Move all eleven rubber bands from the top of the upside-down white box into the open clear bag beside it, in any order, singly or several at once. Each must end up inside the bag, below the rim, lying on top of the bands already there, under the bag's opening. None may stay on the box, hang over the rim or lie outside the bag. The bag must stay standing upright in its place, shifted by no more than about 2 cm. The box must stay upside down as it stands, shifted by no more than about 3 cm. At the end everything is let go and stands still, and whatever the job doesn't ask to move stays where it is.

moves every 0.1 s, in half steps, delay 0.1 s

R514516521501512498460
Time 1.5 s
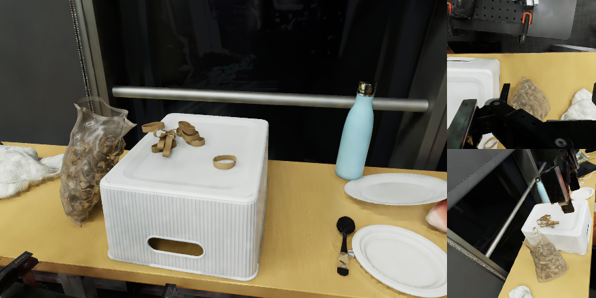C527 R418505353491599490401493515088e420424241

R528532545501522496460
R540546564501528496460
R550554573502530494470
R556556579500528494479
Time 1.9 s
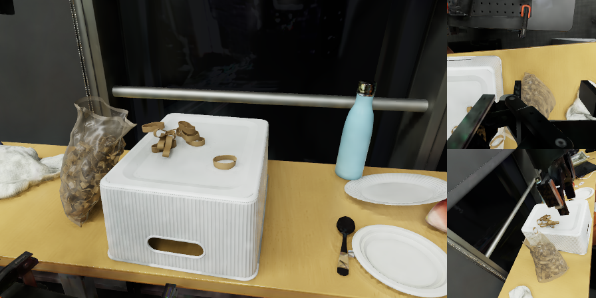C527 R421510359491599492403493525056e420423245

R546538565500522494489
R545534569500522494500
R546532574502522494500
R551536582502524494500
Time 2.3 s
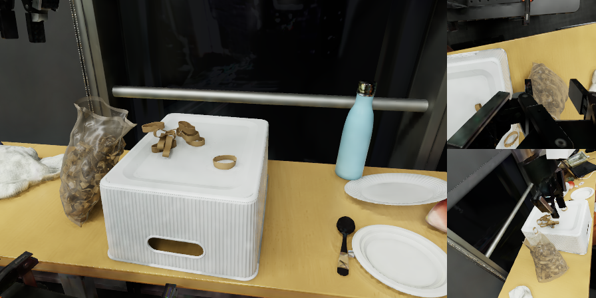C527 R426518367492599493406495535045e422424255

R544530567500520494500
R547534570500520494500
R547536574500522494500
R551540582502524494500
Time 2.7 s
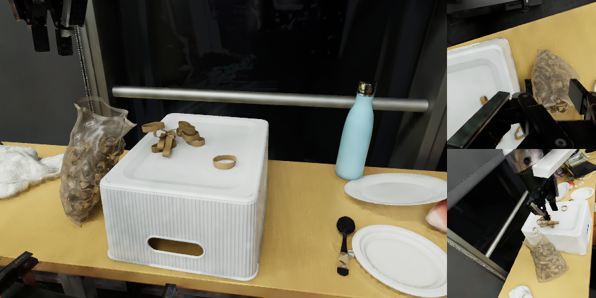C527 R432524375493600495410496544045e424425264

R545532569501520496500
R546536572500522494500
R549538575500522494500
R553542582500524494500
